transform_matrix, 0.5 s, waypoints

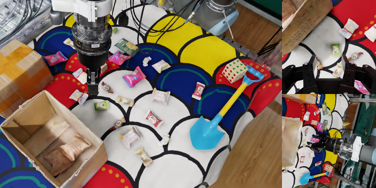R 570 15 142, 19 2 -98, -70 -70 -15, 55. Camera 784 327 744, -41 -28 -87, -62 79 4
matrix: 0.686 -0.702 0.188 0.570 -0.718 -0.696 0.019 0.015 0.118 -0.148 -0.982 0.142; gripper: 0.055

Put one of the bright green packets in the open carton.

matrix: 0.840 -0.542 -0.005 0.563 -0.542 -0.840 0.000 0.014 -0.004 0.003 -1.000 0.014
